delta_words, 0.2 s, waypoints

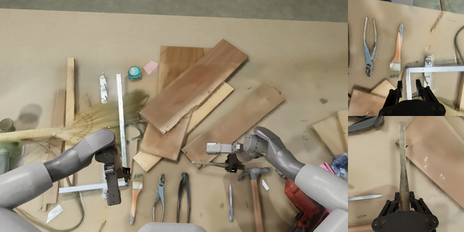R 222 1108 350, -22 97 3, 11 -1 99, 23. L -195 1026 267, 2 99 -14, -99 0 -15, 31. Camera 1170, 0 89 46, 100 0 0

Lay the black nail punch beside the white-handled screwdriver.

R left 12 down 2 near 22 cw 9 close 23 L right 0 tipaway 0 open 1
